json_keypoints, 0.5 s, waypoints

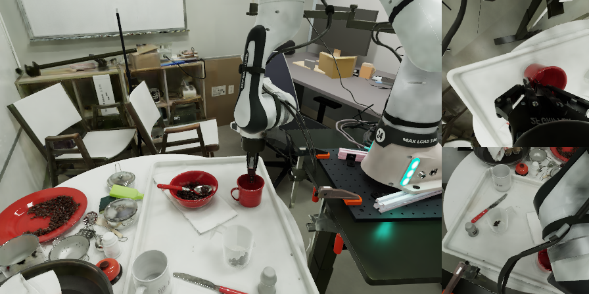R 338 -160 68, 1 13 -99, 21 97 13, 7. Camera 469 560 626, -3 -86 -51, -100 4 0
{"arm": {"points": [337.8, -175.9, 186.8, 335.5, -173.0, 66.1, 341.4, -146.5, 69.8]}}

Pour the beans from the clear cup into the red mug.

{"arm": {"points": [342.3, -176.9, 185.6, 340.4, -183.0, 63.4, 350.6, -136.5, 70.4]}}
